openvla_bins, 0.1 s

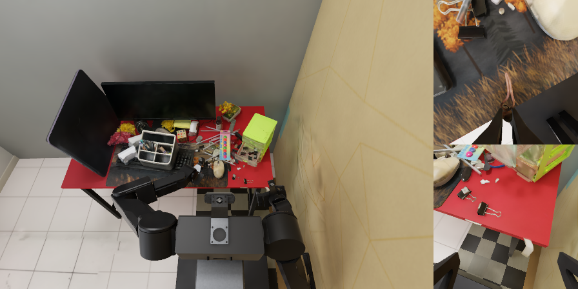R 254 235 1276, -23 -29 93, 95 -29 15, 99. L -106 191 1377, 19 33 92, 85 42 -33, 9. Camera 1323, -3 -54 -84

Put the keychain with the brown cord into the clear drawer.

128 128 128 128 128 128 251 128 128 128 129 127 128 5
